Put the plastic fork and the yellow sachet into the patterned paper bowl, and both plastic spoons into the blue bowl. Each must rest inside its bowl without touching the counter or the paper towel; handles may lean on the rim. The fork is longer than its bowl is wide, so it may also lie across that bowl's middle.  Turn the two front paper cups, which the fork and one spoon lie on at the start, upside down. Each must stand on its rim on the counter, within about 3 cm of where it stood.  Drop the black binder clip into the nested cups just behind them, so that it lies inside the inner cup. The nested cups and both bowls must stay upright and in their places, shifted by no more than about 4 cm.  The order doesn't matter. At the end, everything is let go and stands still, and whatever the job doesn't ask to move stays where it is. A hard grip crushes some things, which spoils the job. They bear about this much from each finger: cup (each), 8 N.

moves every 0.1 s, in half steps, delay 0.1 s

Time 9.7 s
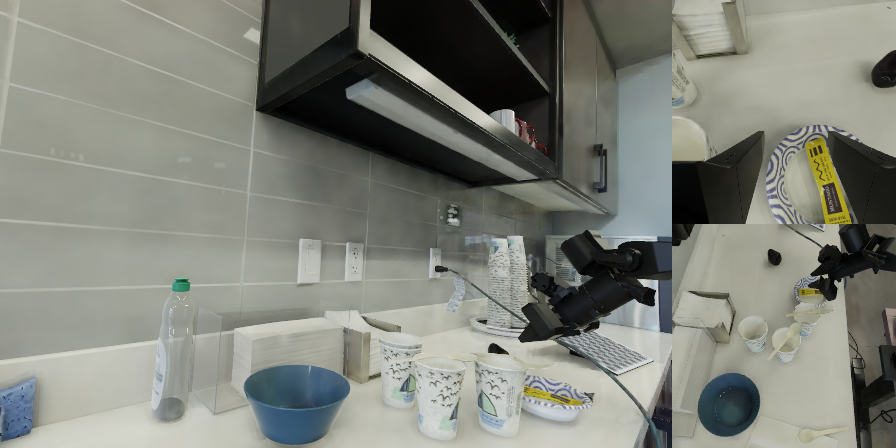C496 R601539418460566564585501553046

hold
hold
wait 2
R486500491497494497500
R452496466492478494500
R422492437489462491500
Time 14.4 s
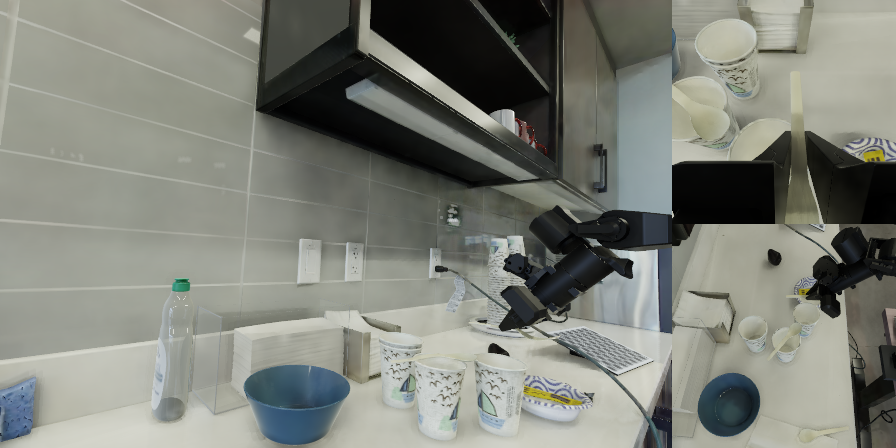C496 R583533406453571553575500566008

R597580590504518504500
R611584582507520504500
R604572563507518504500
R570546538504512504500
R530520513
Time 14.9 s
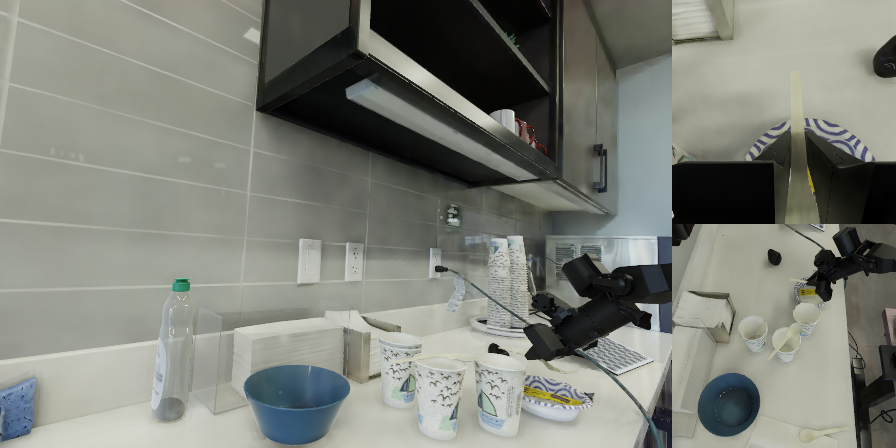C496 R605550423459566562584501555008

R504504501
hold
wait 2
R500512500
R501522501
R501528501
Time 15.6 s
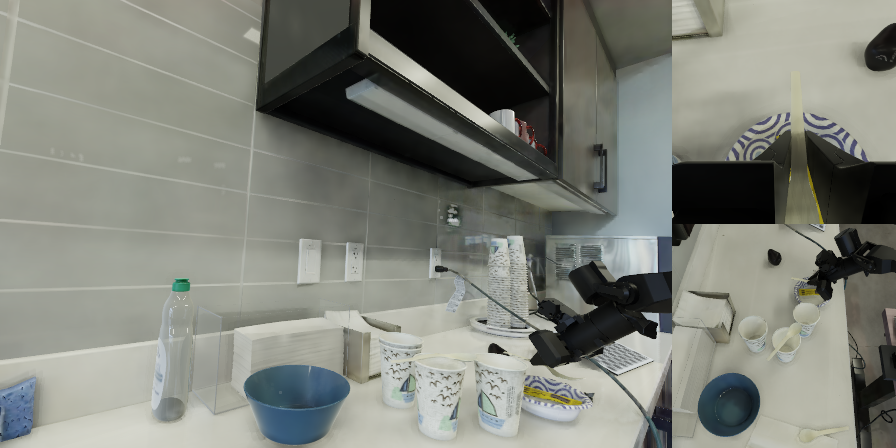C496 R608553425459565564585501553008

R503528503
R503528503
R503528503
R503524500
R501520501
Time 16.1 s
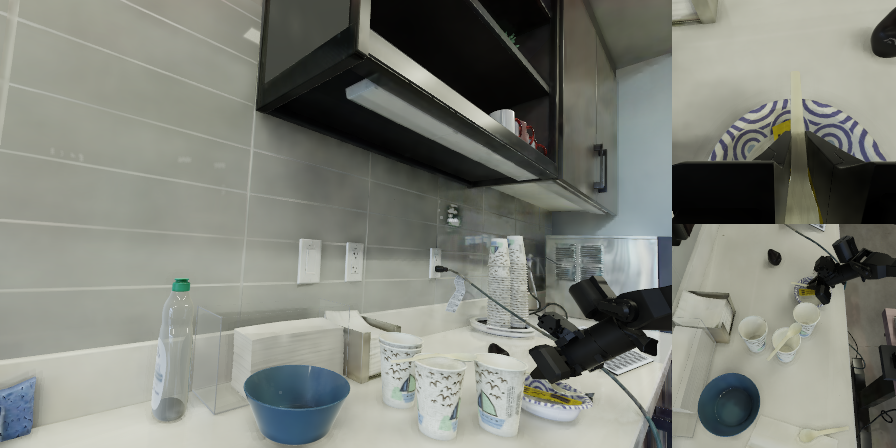C496 R609560425459565564585502553008

R501514501
R501512501
R500504500500500500517
R501502499499500499517
R500500500500500500509
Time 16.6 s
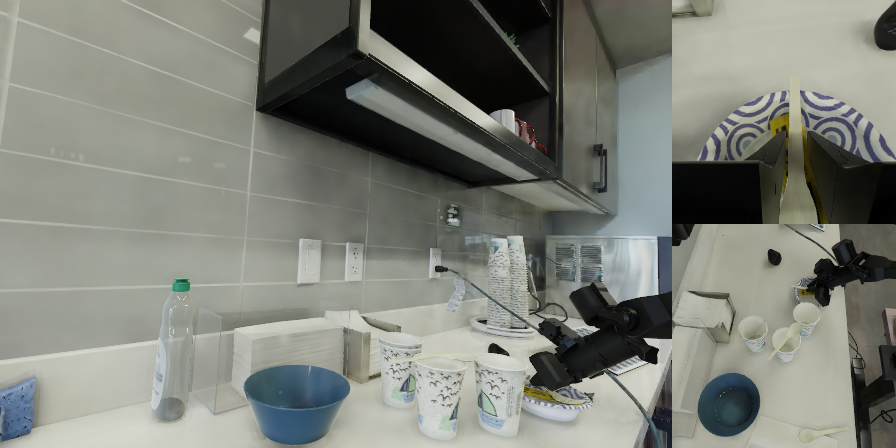C496 R609563425459566563585502553021

hold
R500488500
R500476500
R507454504499506499540
R517442506496514501540
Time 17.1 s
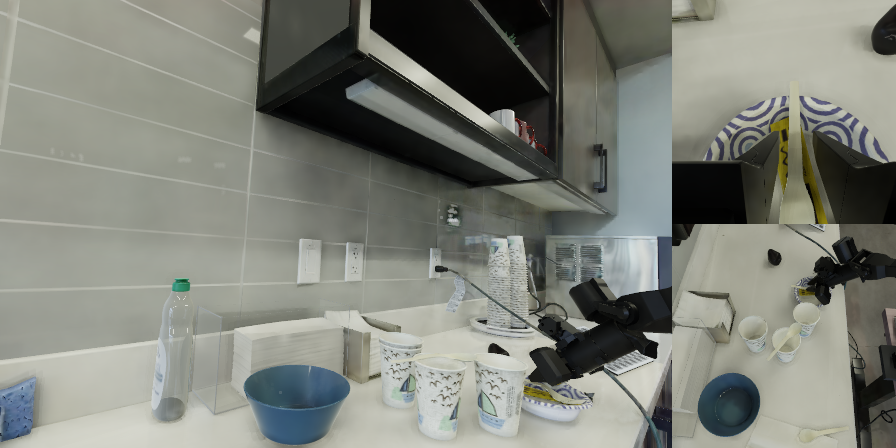C496 R609560425459566563585502553031

R524448510493524501539
R527464510490532501518
R515482507493522501505
R504494501497508500500
hold
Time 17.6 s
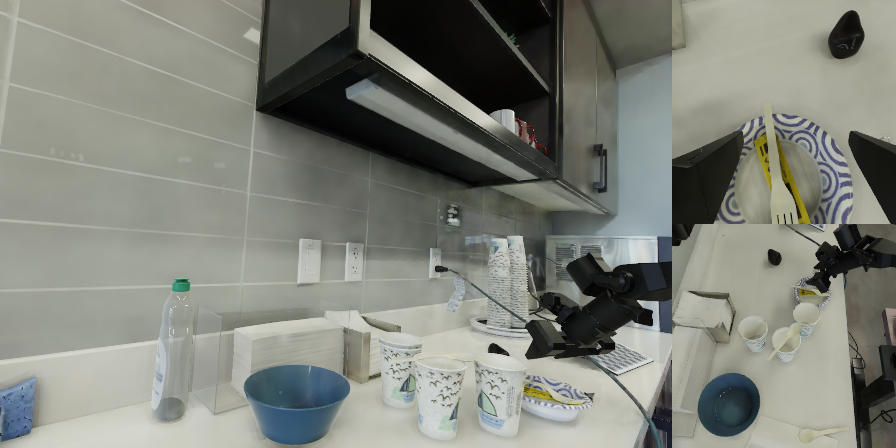C496 R614550428471569566593504536077

hold
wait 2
R503502503499504501500
R508508509493512504500
R517510514484524507500
R525514520477534508500
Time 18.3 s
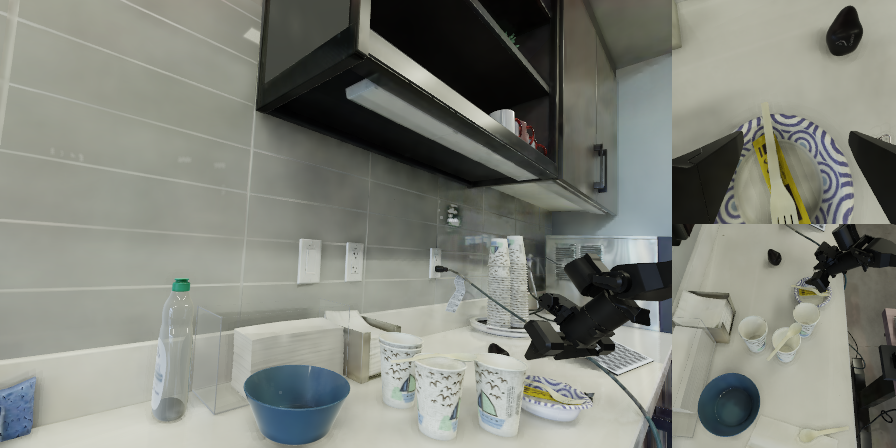C496 R615551429473571565595507531077

R534518523473544507500
R541522525472554508500
R544524522472560508500
R546524519473564504500
R546522516476566501500
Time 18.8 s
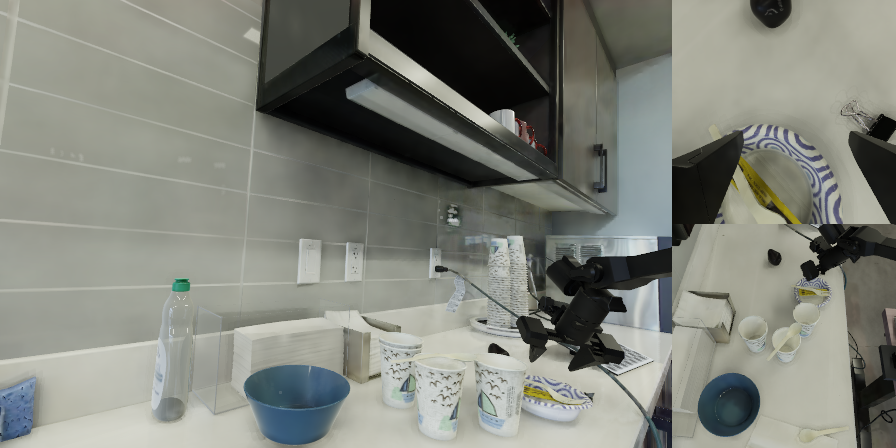C496 R624556434496585553598514486077

R548520512479566498500
R547518508482562496500
R542516506487558493500
R537512503493550493500
R531508500494540491500
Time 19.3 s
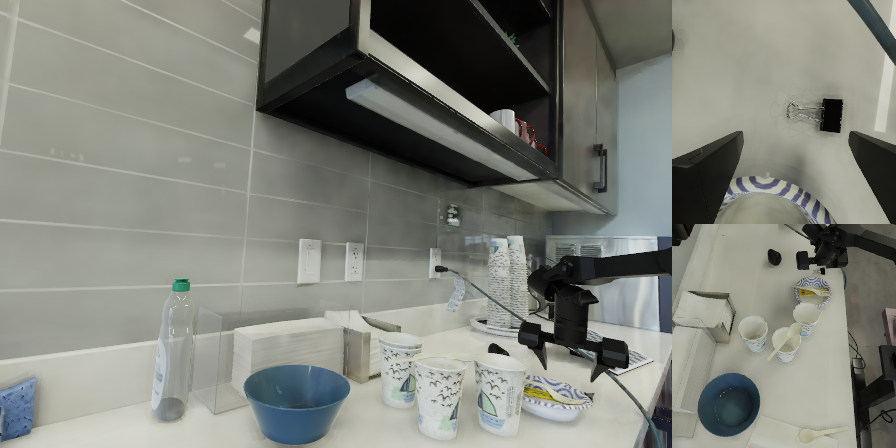C496 R635561436524591533577503436077

R523504500496530493500
R514502500499518496500
R504500501500508500500
R500500500
hold
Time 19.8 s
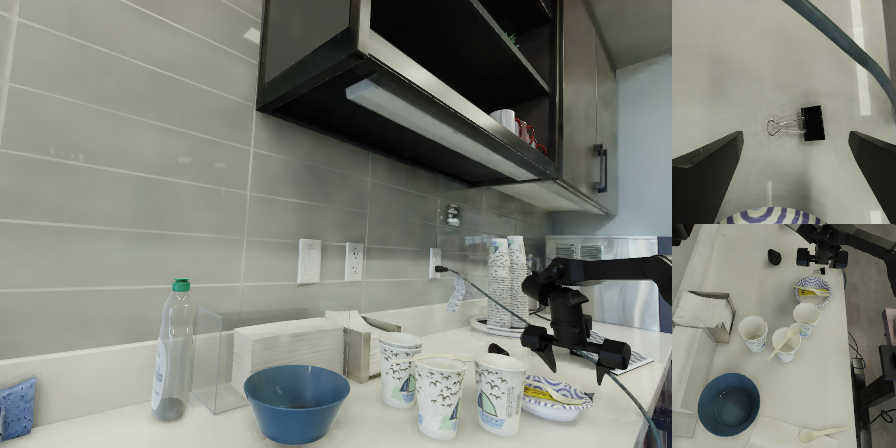C496 R639562436533591526564499423077

hold
hold
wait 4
R501510501
R506516503
R507520504500502500500
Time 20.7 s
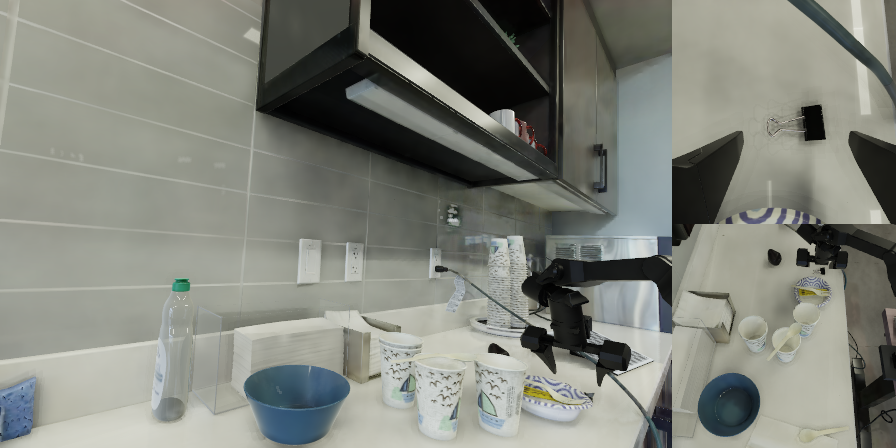C496 R639564436533591526564499423077

R507520504500504500500
R506522506
R504522504
R504520504499502499500
R506520503
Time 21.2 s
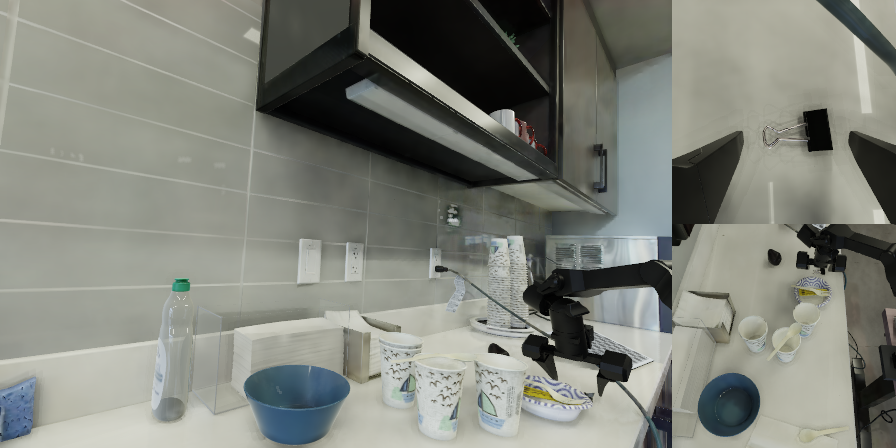C496 R640569437533591525562499422077

R504516504500502500500
R503512503
R503508503500502500468
R501506501500502500468
R501504501501500499483
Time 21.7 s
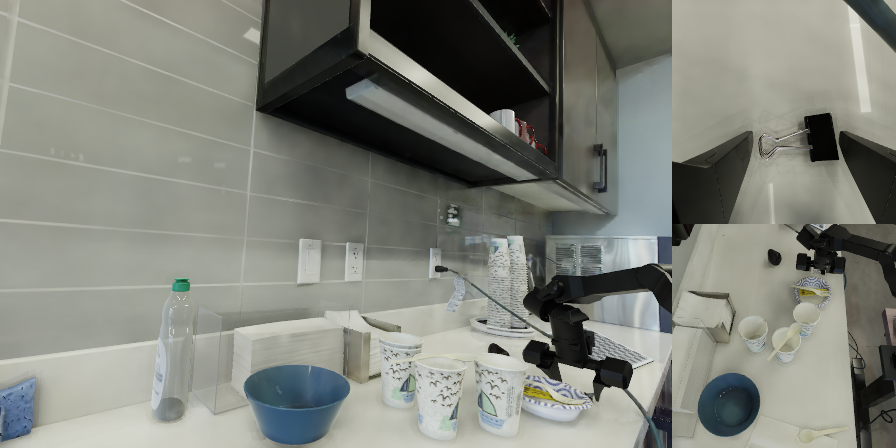C496 R641572438534591524561498421063

hold
hold
hold
R499490499499500501505
R500476500
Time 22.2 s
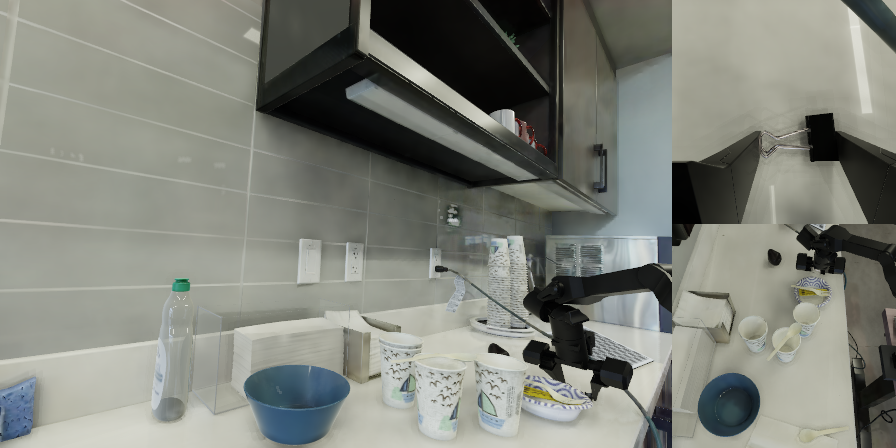C496 R641572438535590525561499421051

R494454500503494503500
R487440498506488506500
R462428492508478511500
R441420485513472516500
R456450490510480510500
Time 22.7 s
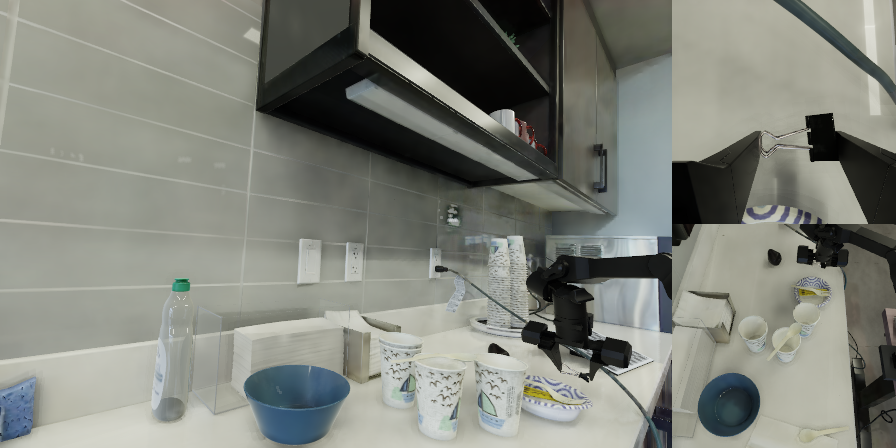C496 R637559437526591531568505427051

R486482497503494503500
hold
hold
hold
hold
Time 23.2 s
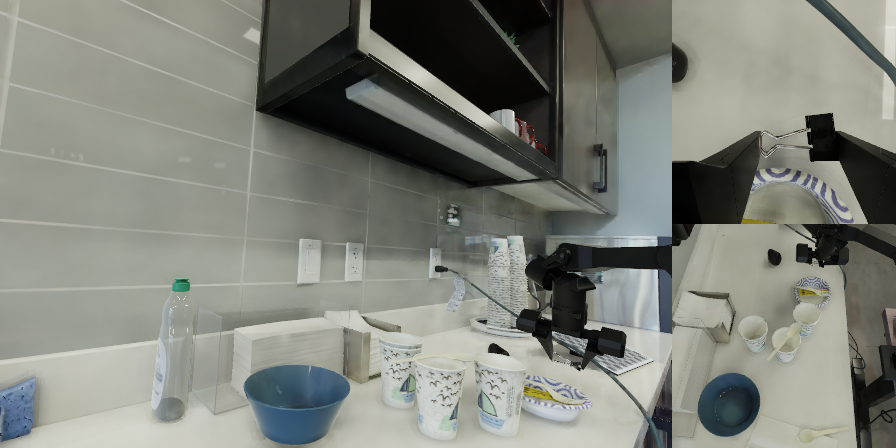C496 R633555436521591534572509431051

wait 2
R480494503504494501500
R424482508511482509500
R349464508518466516500
R281448496524452524500
R243432469528442529500
R229422435526436533500
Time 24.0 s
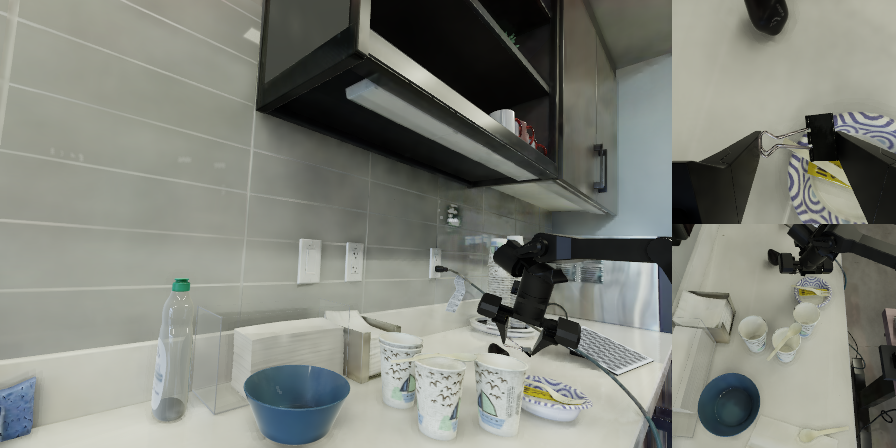C496 R600547437500587550585526454051

R244418404522436534500
R281424390517442531500
R334438396512454524500
R403460430507472516500
R462484470504488507500
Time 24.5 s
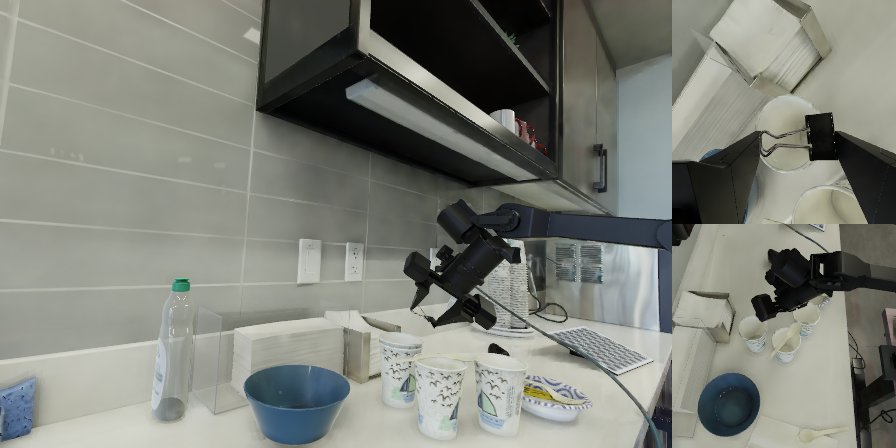C496 R545530414454573551585552502051

R494496497
hold
hold
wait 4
R494506506
R490510510
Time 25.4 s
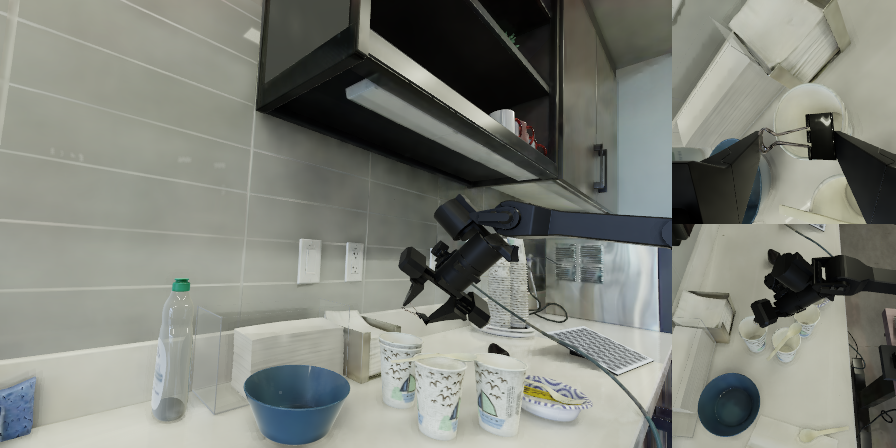C496 R543529412451571551584554505050

R486516511
R486514514
R486514514
R486514514
R484512513
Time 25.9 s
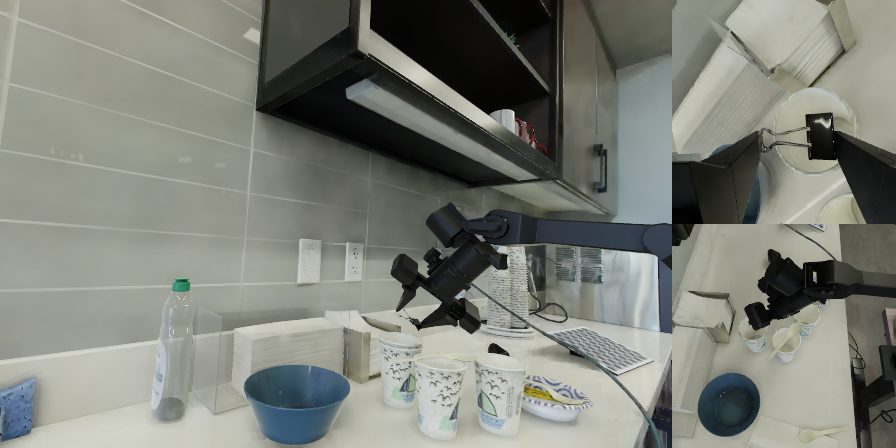C496 R540532416451571551584554505050

R486512514
R491510508
R493508507
R493508507
R493508507
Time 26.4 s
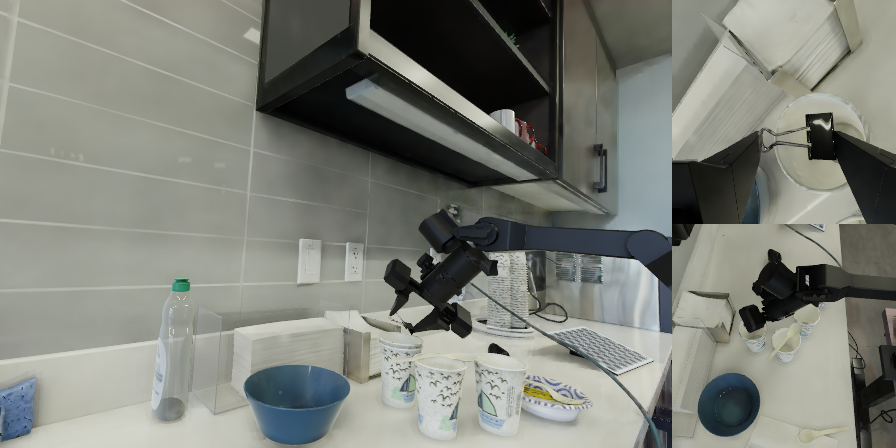C496 R537535418451571551584554505050

R494508506
R497502503499500501516
R499500501500500500516
R497498500500500500510
hold
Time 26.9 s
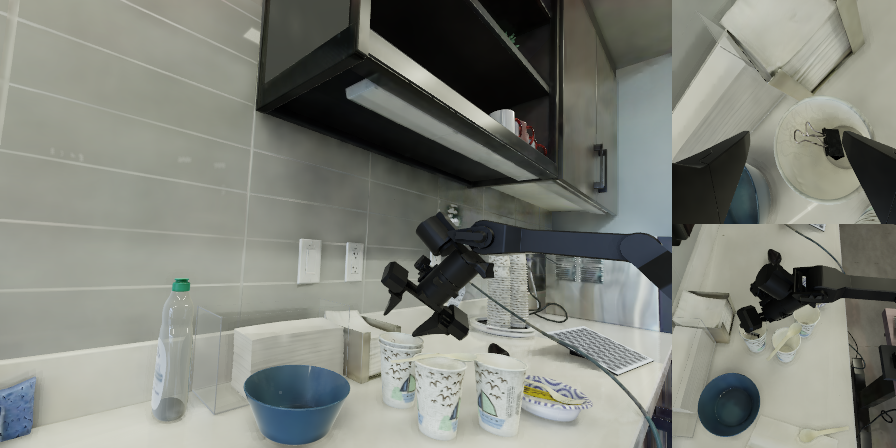C496 R536536419452571551584554505068

R500488500
R500476500
R501464493503494497484
R503458489506488494484
R503474492504490496500
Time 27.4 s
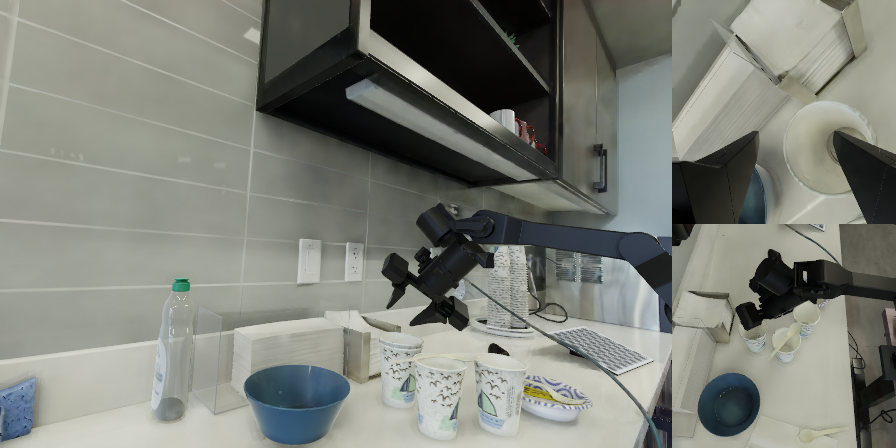C496 R536531419451571551584553507050

R501490496
hold
hold
hold
hold
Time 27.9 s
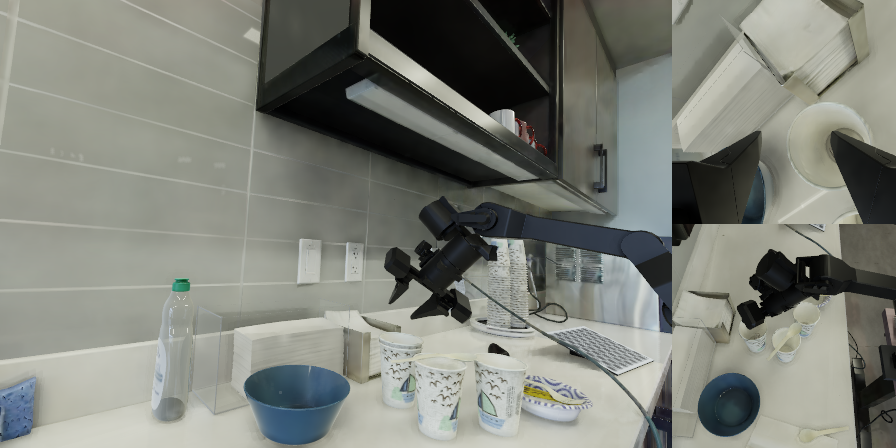C496 R537529418450571550585552511050

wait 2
R500500497501494496500
R503502494503488492500
R504506490506482489500
R507508487509478486500
R509510483509472483500
R507508479512468480500
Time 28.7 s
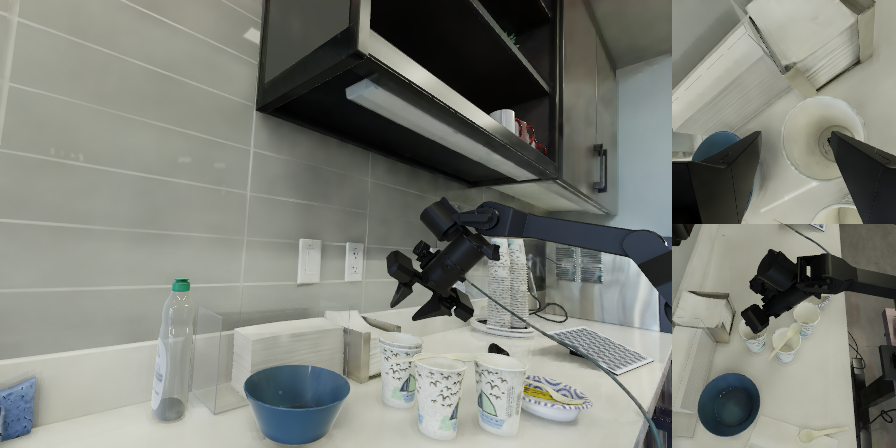C496 R538530416449573546586544524050

R509510477512464478500
R510508476513460479500
R510510473513456479500
R512510472514454480500
R514510472516454479500
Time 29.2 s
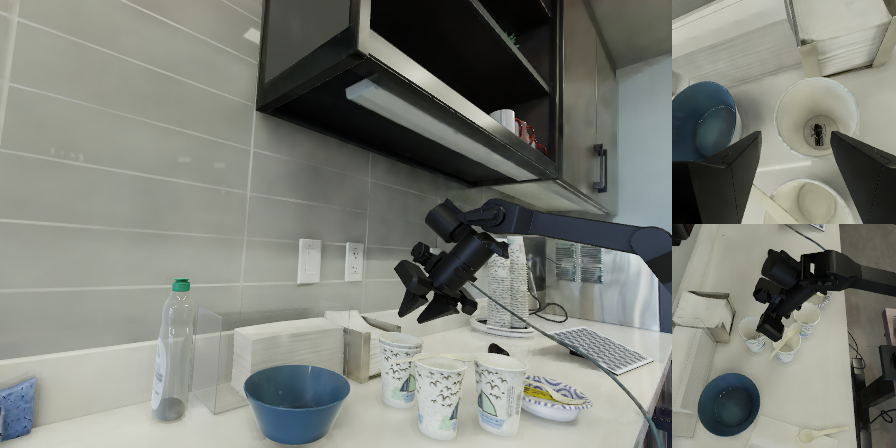C496 R540531410448577537580528553050

R513510468517452480500
R514510469516452482500
R513510470514452483500
R513506470514452486500
R513506470514454489500
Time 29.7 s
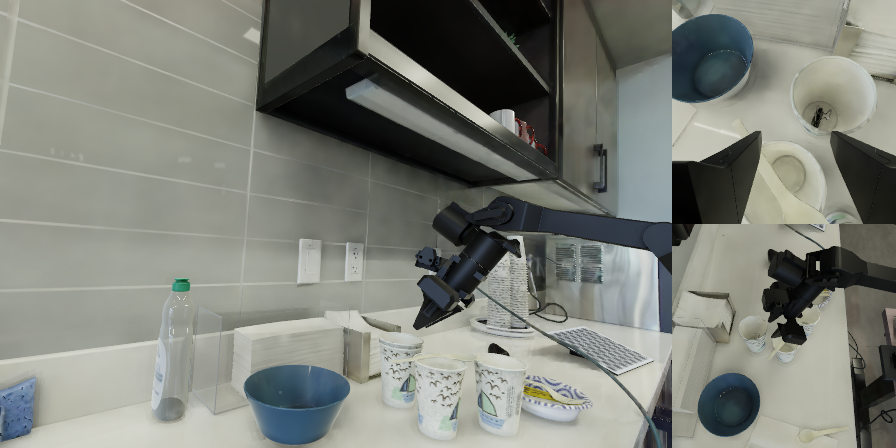C496 R544533402447582523550508586050

R512504472514456489500
R510504473514460492500
R510504476513462493500
R509504477510466496500
R509502483507472496500
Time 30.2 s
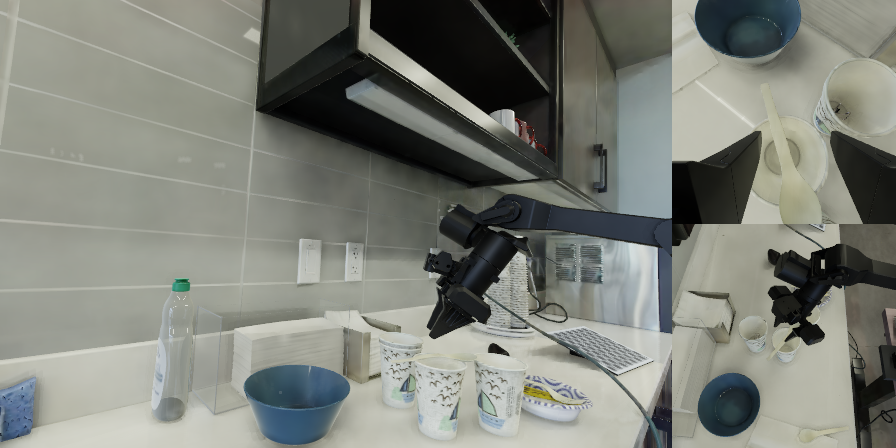C496 R547534396446583513516496599050

R507500485507478496500
R504500490506484497500
R501502493503490500500
hold
hold
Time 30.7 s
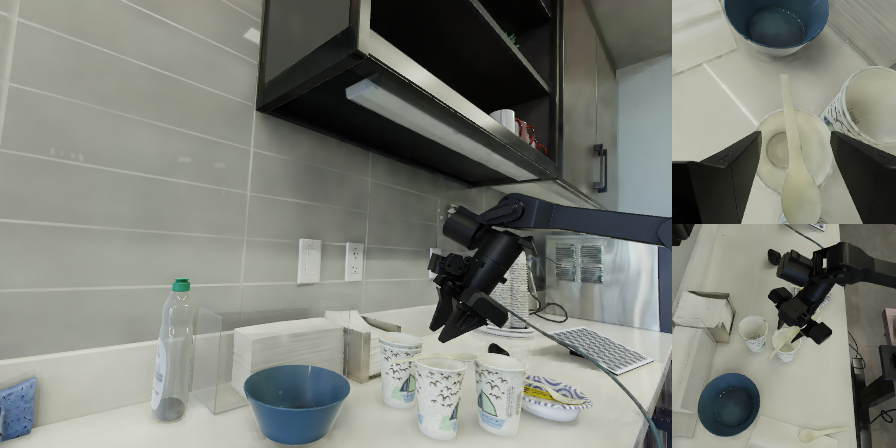C496 R548534393445583508501492600050

hold
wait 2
R497512500500500500491
R494522503500500500491
R494518503
R494518503500500500493
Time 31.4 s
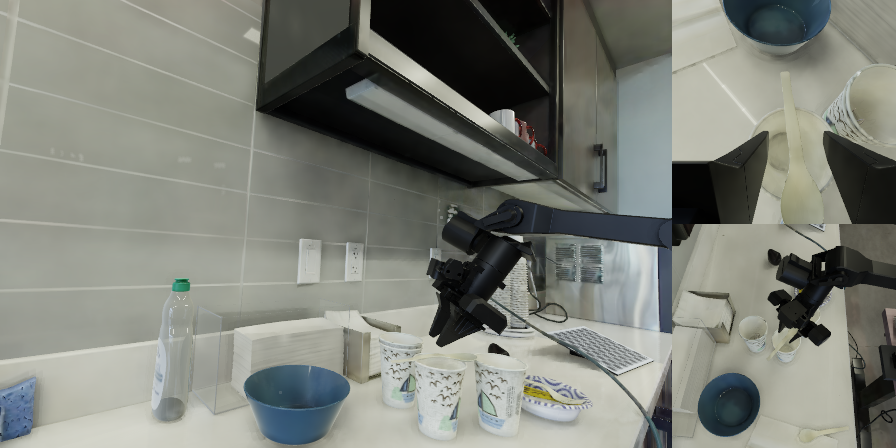C496 R548537393445583507501491600041

R494522503500500500491
R494518503
R496514501
R496514501
R496514501
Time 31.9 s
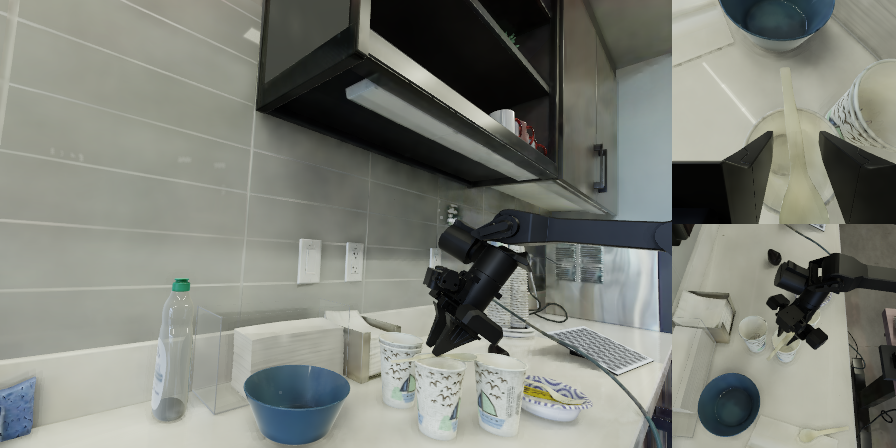C496 R547541394445583507500492600033

R496512501
R499510501501500501474
R499506501501500501474
R499502501500500500488
hold
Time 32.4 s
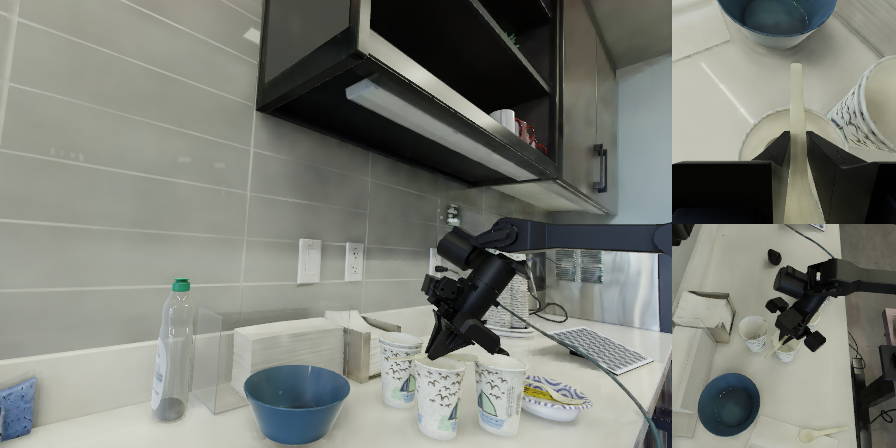C496 R546544394445583508500491600009

hold
hold
R501488499
R500476500
R494454500506500506500
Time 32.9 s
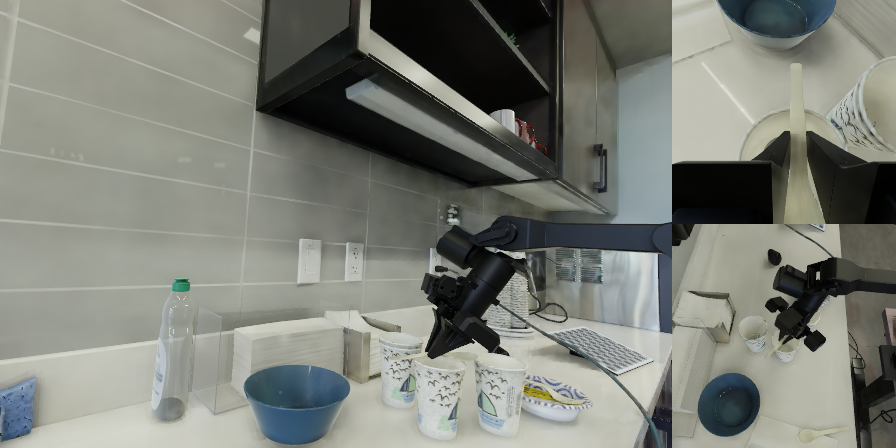C496 R546542394445583508500491600009

R489440500511500511500
R462426501517500520500
R439420501522500526500
R456452498514500517500
R486484500506500506500
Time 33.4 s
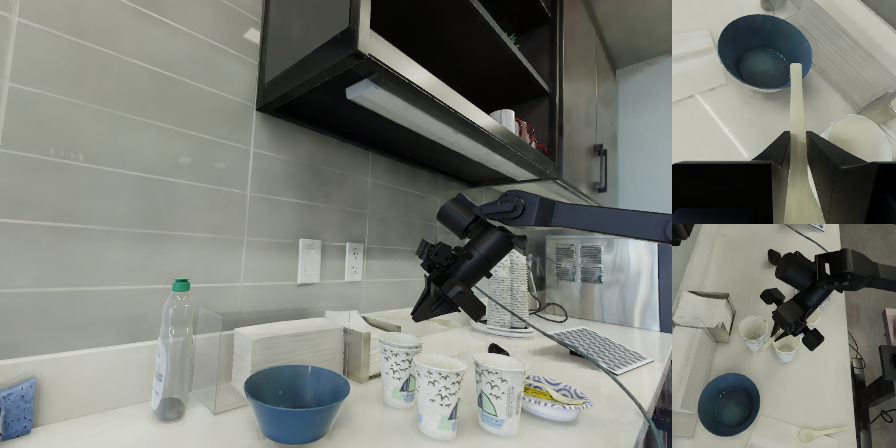C496 R537527394434573517502480598009

hold
hold
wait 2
R489504503499502501500
R459514507496502507500
R421528510493504513500
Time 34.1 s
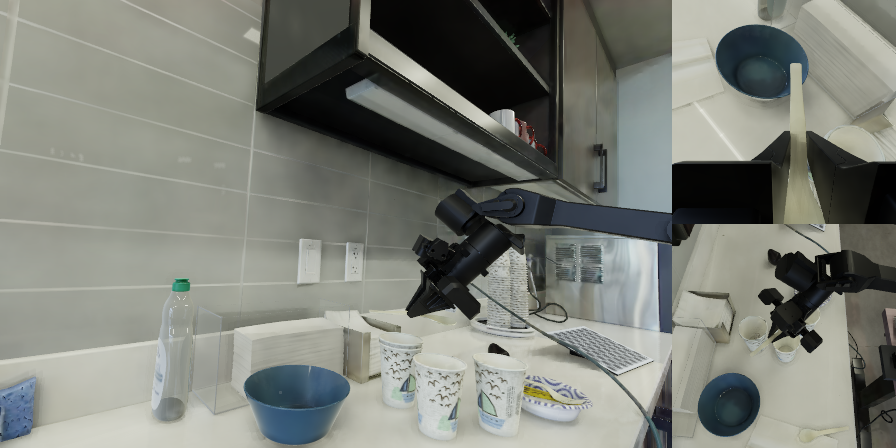C496 R535527395433572518503479598009

R388542506488506520500
R369550497486506522500
R363558489483506525500
R369558480481504524500
R386554475483502522500
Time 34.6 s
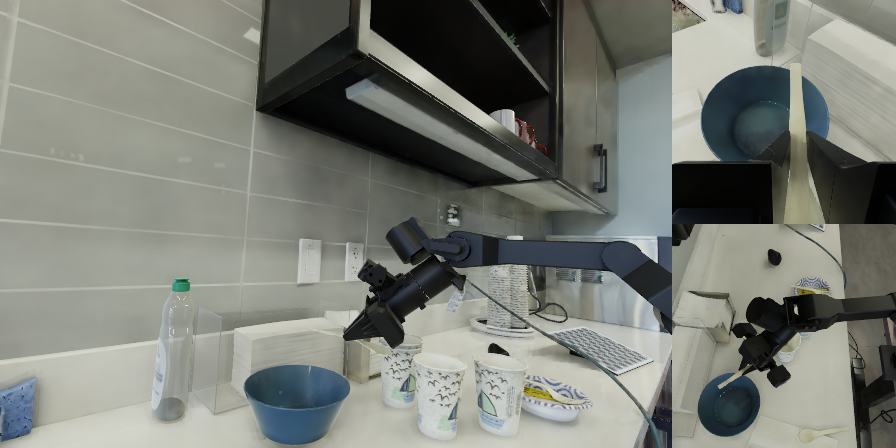C496 R506539394422561514511491599009

R413544474484502518500
R445528481489500511500
R477510491
hold
hold
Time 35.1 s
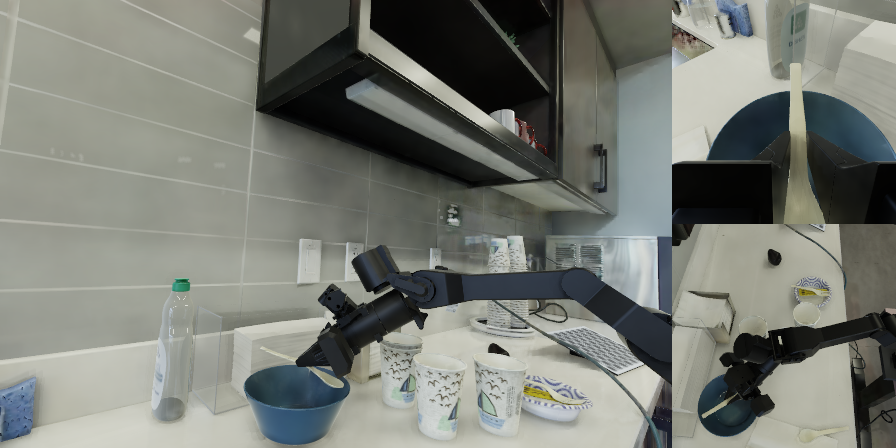C496 R490548389417554510513502599009

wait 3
R497508503
R491516506
R487524504
R490524504
R489524503
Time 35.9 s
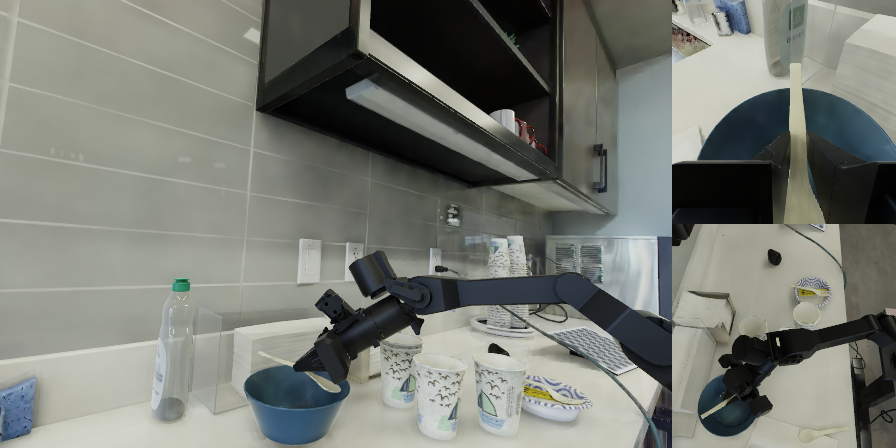C496 R489551390417554510513502599009

R490522504
R490524504
R490524504
R489520503
R490518504
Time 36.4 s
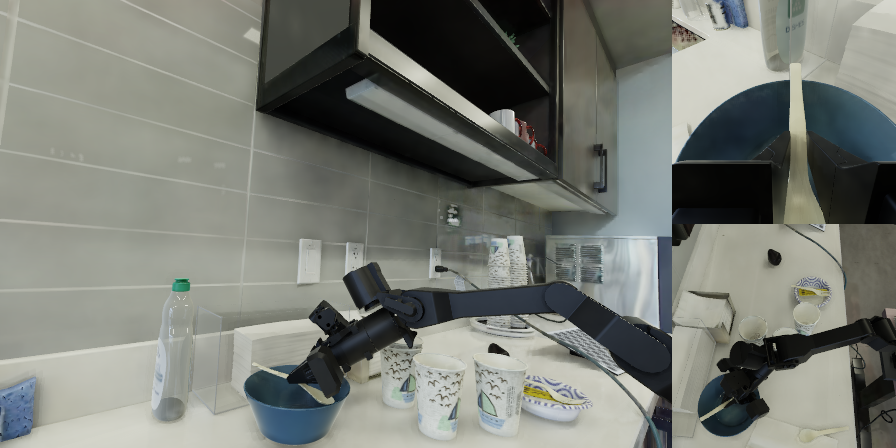C496 R486556391417554510512501599009

R494514503
R496510501
R497506500500502500518
R499502499500500500518
R500502500500500500511
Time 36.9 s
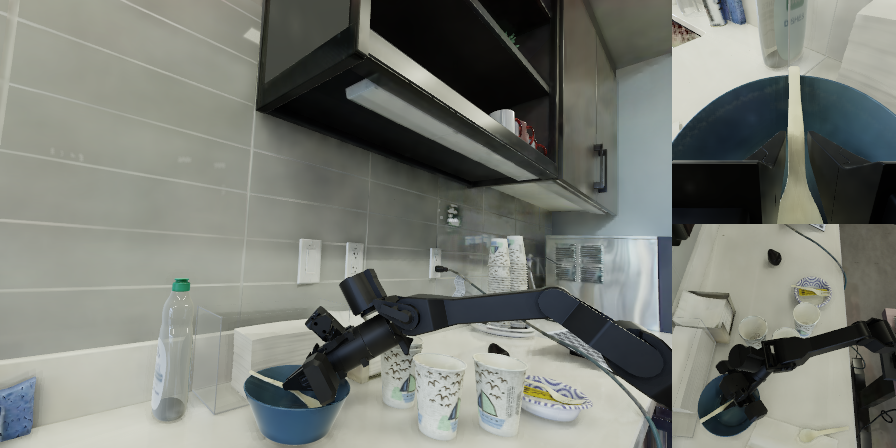C496 R485558391416554510513501599015

hold
R500490500
R500478500
R497454497504500507523
R494442491507500513523
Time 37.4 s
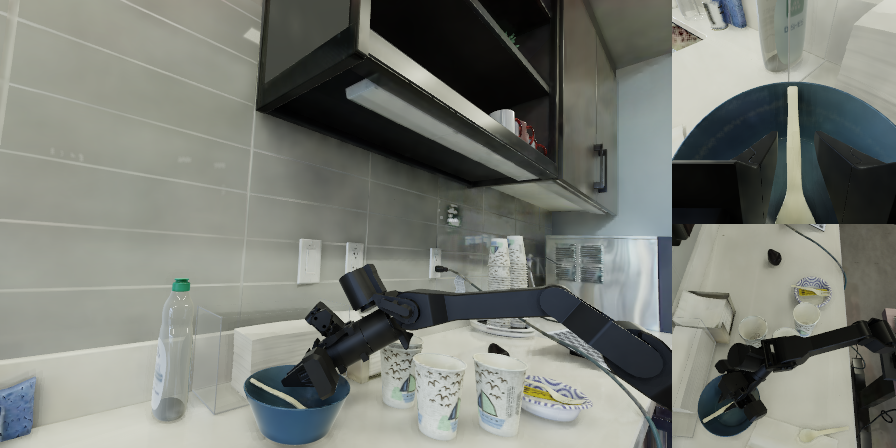C496 R485556391417554510513501599027

R483428469511500523511
R474420447515500530500
R479452462511500520500
R493482487504500507500
R503500506
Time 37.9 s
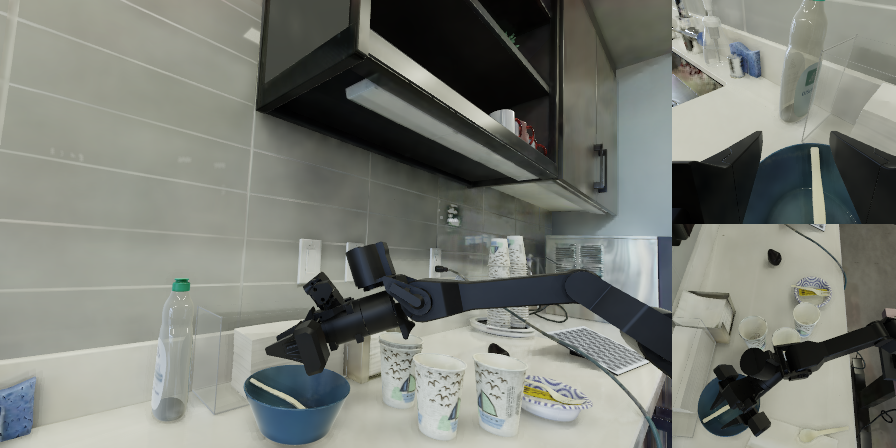C496 R480540383408537514513494599049

hold
hold
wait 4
R502504490497502497500
R509518458486506489500
R519536414472512477500
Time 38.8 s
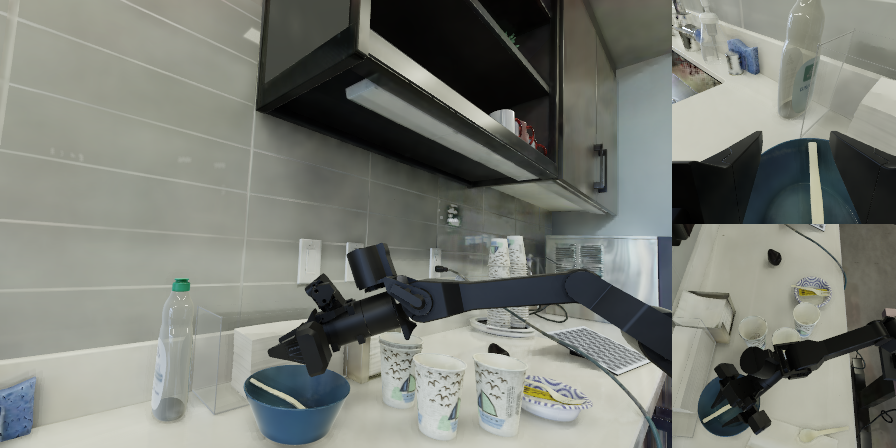C496 R481541383409540514514495599049

R540548380465518467500
R565560358462524459500
R596566350467528454500
R623564354475532452500
R639560373485532453500
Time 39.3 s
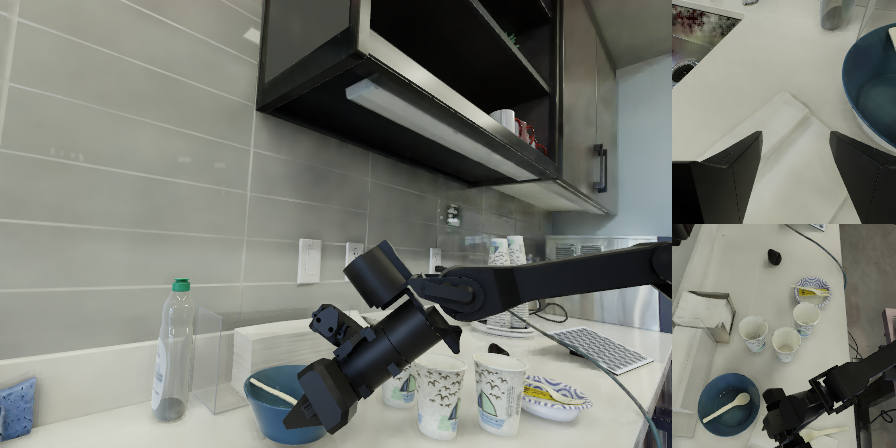C496 R497553350431570515534514593049

R643550397495530458500
R634538428502526465500
R608524453505520476500
R567514474504512484500
R526504492503504494500
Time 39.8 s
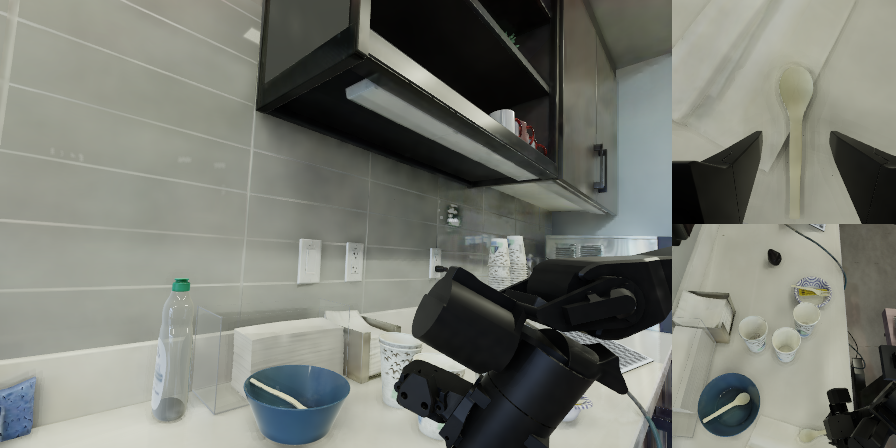C496 R528562329459587527556501583049

R506500497
hold
hold
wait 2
R497508503500500500494
R494518503500500500494
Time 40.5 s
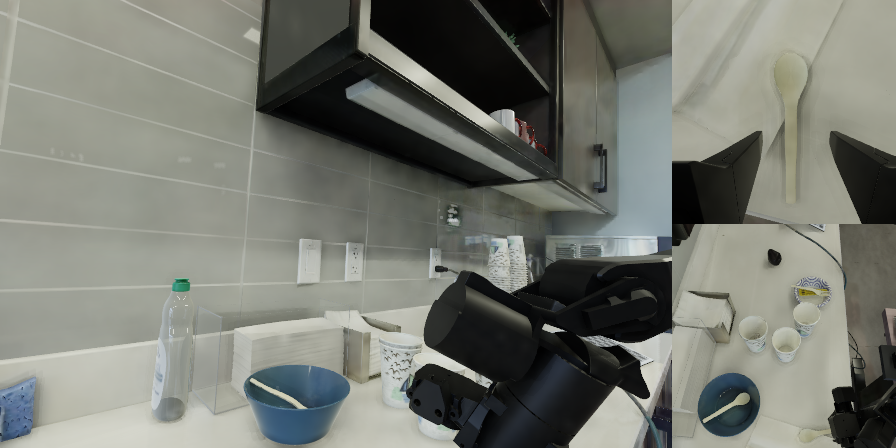C496 R530562328460588528557500582047

R493524501500500500492
R493522501
R494522503500500500490
R494522503
R493520501500500500493
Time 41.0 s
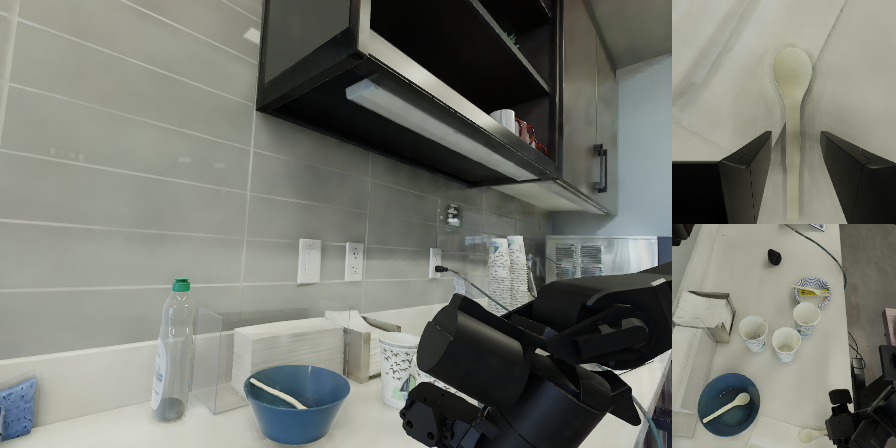C496 R529567329460587528557500582031

R494520500
R494516503
R497514503
R497508500500500500479
R497506500500500500479
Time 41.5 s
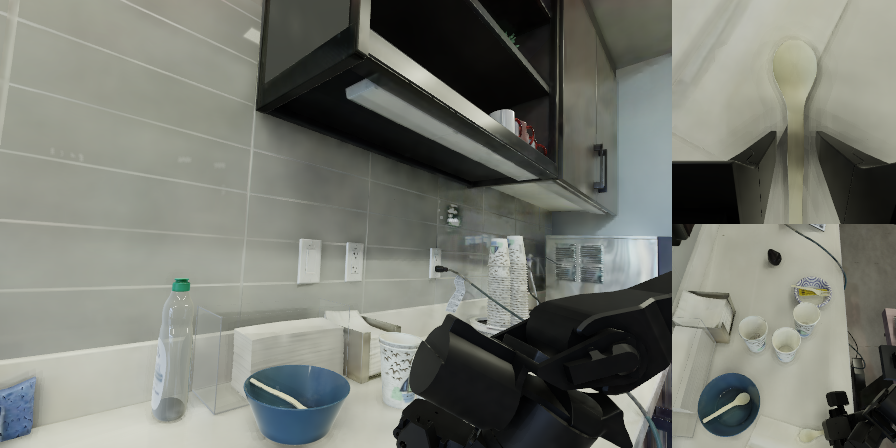C496 R528571329460587528557499582021

R500504500500500500492
R500502500
hold
hold
R500490500
R500476500
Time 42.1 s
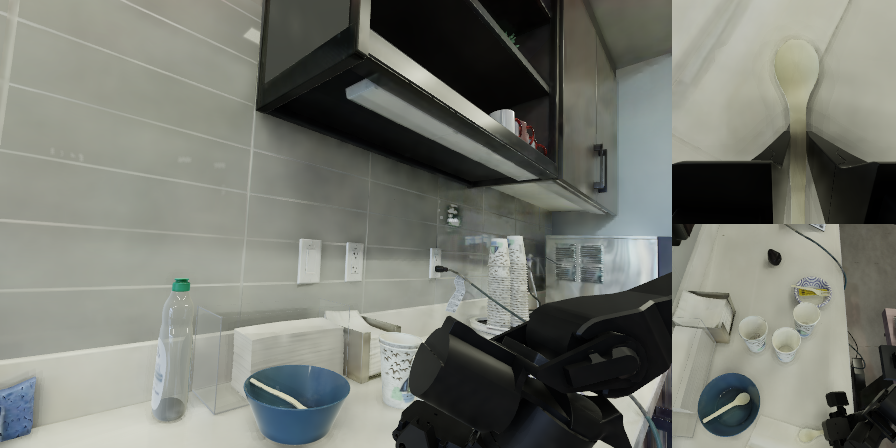C496 R528571329460587528557500582009

R497456503503498506500
R494440506507496513500
R484428524514492523500
R474426539518490527500
R465424551519490531500
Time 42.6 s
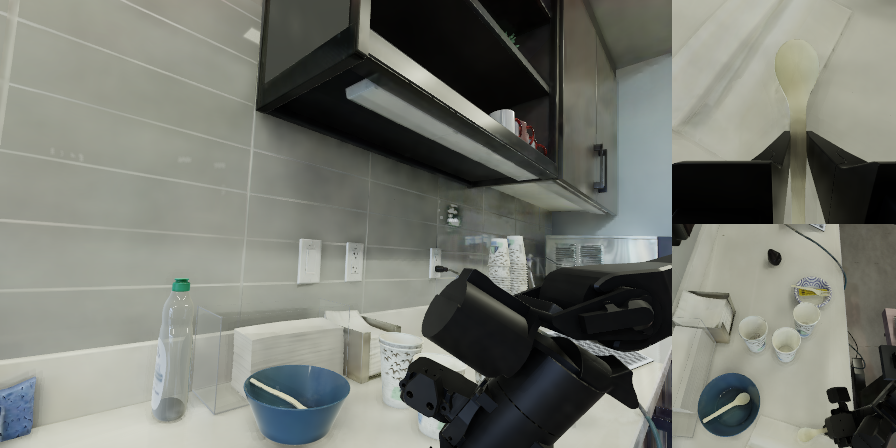C496 R525559332451581531554500584009

R464426555519490531500
R480456534513494519500
R494486511506498506500
hold
hold
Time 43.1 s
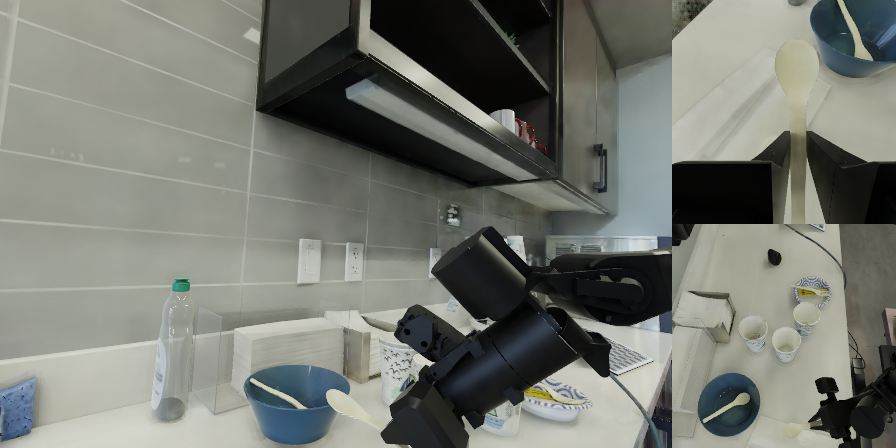C496 R520548340436568536548499587009

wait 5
R494496506
R477490522
R456484543500498503500
R440480567500498506500
R430478588500498506500
